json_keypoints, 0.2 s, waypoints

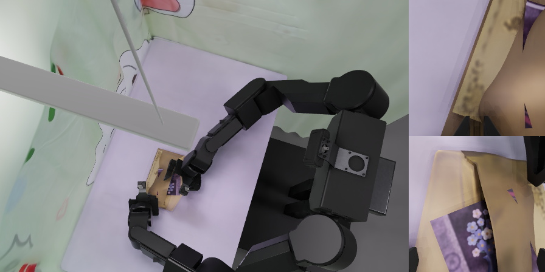R 446 144 38, 39 55 -74, 91 -11 40, 89. L 536 221 24, 20 -52 -83, -94 -34 -1, 10. Camera 299 258 1334, 8 -24 -97, -95 -32 0
{"right": {"points": [399.2, 78.3, 127.0, 396.0, 149.7, 16.3, 495.6, 138.0, 59.8]}, "left": {"points": [511.3, 282.8, 124.3, 521.5, 215.8, 24.2, 549.6, 226.1, 24.6]}}

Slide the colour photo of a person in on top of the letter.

{"right": {"points": [401.6, 83.6, 123.0, 399.3, 155.7, 12.6, 498.9, 142.8, 56.5]}, "left": {"points": [509.2, 279.8, 119.4, 517.1, 213.5, 18.6, 544.9, 223.4, 18.6]}}
